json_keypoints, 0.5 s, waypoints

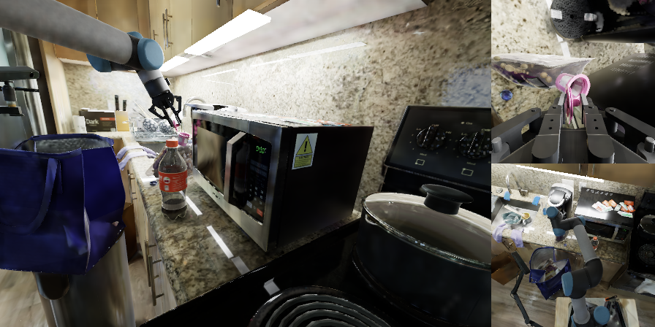R 697 279 239, 37 -23 -90, 77 -47 44, 17. Camera 315 -450 319, 71 64 -28, 68 -73 7
{"arm": {"points": [652.3, 306.2, 347.2, 683.0, 287.6, 231.3, 711.1, 270.6, 247.2]}}

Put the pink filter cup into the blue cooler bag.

{"arm": {"points": [649.2, 307.3, 370.4, 686.5, 284.9, 258.1, 701.9, 275.5, 266.9]}}
